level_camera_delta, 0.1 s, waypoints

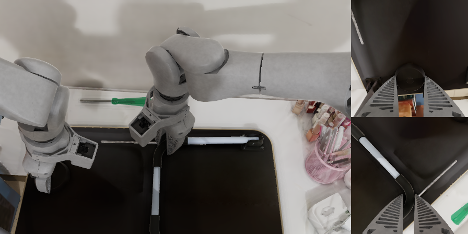R -23 830 407, -6 100 1, -71 -5 70, 24. L -284 824 332, -23 97 4, -17 0 -99, 66. Camera 856, 0 86 50, 100 0 0

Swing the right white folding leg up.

R498496498500500500493 L500500500500500500459
